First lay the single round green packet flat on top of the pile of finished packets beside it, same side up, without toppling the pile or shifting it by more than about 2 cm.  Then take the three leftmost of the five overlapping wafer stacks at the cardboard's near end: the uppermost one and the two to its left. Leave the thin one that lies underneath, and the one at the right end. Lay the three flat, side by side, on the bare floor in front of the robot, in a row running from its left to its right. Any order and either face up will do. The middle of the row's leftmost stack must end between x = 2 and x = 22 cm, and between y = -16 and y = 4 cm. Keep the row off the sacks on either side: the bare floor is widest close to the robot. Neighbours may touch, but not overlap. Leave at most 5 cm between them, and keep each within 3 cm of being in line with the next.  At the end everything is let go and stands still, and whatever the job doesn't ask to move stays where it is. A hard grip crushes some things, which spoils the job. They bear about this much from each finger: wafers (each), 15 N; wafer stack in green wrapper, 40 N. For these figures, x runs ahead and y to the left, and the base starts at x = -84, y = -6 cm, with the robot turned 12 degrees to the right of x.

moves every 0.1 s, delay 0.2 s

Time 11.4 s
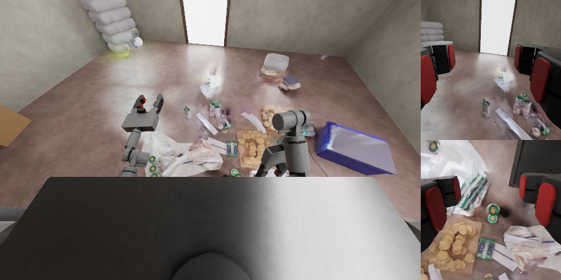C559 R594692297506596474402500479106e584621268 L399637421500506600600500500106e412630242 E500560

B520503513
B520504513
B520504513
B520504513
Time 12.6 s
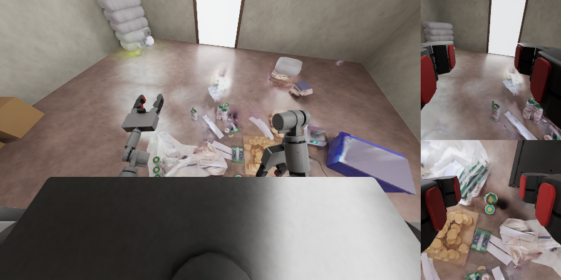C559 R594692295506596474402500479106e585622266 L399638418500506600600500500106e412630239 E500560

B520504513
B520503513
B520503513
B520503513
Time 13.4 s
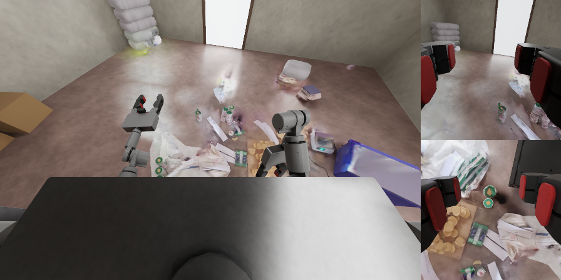C559 R594692299506596474403500478106e585621269 L398637420499506600600500501106e413630241 E500560

B505502504
hold
hold
hold
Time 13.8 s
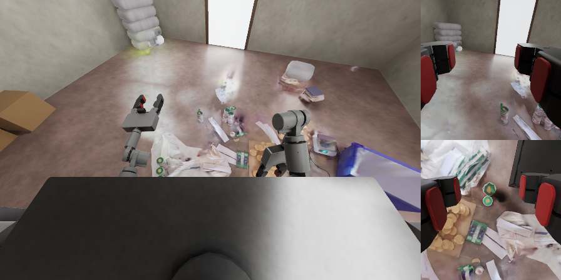C559 R593693295506596474402500479106e583622266 L398638419500506600600500500106e411631240 E500560

hold
R500507500e501507500 L500507500e503506501
R500514500e500514500 L500514500e503513501
R500518500e500517499 L500518500e504515501
R500517500e500518501 L500517500e502518501
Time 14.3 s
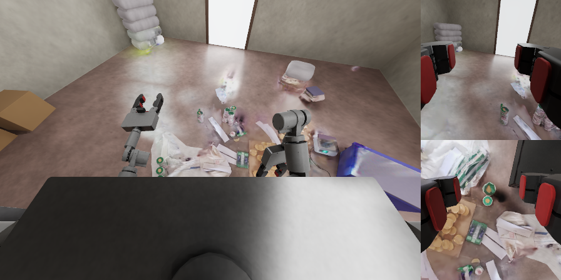C558 R594692296506596474402500479106e585622268 L400637421501505600600500499106e412630242 E500560

R500518500e500520501 L500519500e501520501
R500517500e500518500 L500517501e501518501
R500518500e500518500 L500517500e501518500
R500518500e500518500 L500516500e501518500
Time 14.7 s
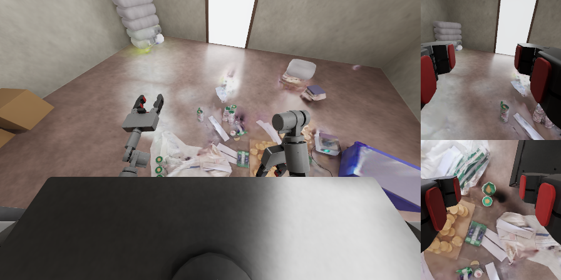C560 R601695297506596474402500478106e592624268 L406640420500506600600500500106e420632241 E500560

R500517500e500518500 L500517500e501518500
R500517500e500518500 L500518500e501518500
R500518500e500518500 L501518500e500518500
R500518500e500517500 L501518500e500518499
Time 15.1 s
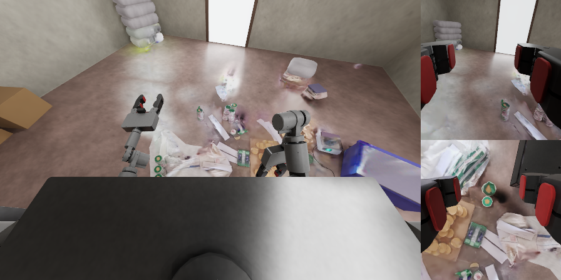C559 R596695294506596474402500479106e587624265 L403640419501506600600500499106e415632240 E500560

R500517500e500517499 L500518500e500517499
R500517500e500517499 L500517500e500517500
R500518500e500517500 L500517500e500517499
R500518500e500518499 L500517500e499518500
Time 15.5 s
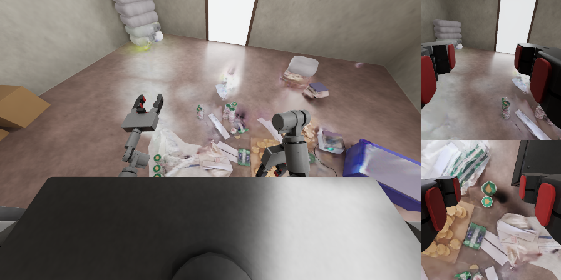C559 R599695299506596474403500476106e590625270 L401640418498506600600501502106e419633240 E500560

R500517500e500517500 L500517500e499518499
R500517500e500517500 L501518500e500517500
R500518500e500517499 L500518500e500517500
R500518500e500517499 L500517500e499517500
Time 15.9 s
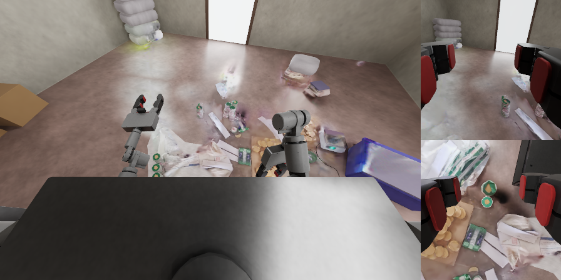C559 R592692298506596474403500477106e583621269 L396637420499506600600501501106e411629241 E500560

R500517500e500517500 L501517500e499518499
R500517500e500518500 L500518500e500518500
R500518500e500517500 L500518500e500517500
R500518500e500517499 L500517500e500517500
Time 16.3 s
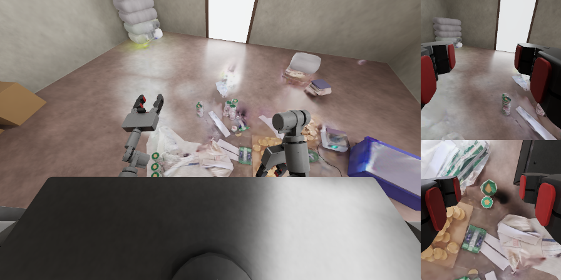C559 R595695296506596474402500479106e585624268 L400640421501506600600500499106e413632242 E500560

R500518500e500517500 L500517500e499517500
R500517500e500517500 L500517500e499518500
R500517500e500517500 L500517500e500518500
R500518500e500517500 L500518500e500517500
